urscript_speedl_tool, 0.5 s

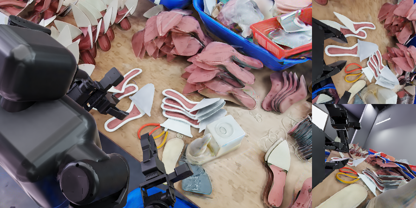R -32 935 460, -19 6 98, 44 90 3, 21. L -134 953 593, 44 85 27, 55 -2 -84, 66. Camera 1038, 0 84 54, 100 0 0

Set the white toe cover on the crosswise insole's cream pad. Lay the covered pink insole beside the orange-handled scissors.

halt
